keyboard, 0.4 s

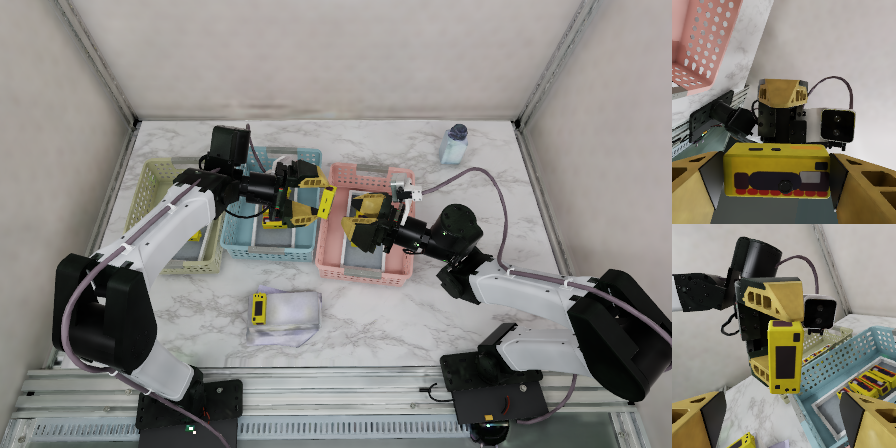R 36 611 387, -93 -7 35, 28 44 85, 71. L -20 608 415, 97 26 0, 24 -88 40, 60. Camera 856, 1 86 51, 100 -1 0

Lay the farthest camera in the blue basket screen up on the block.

R> x1 L> f1 w1 x11
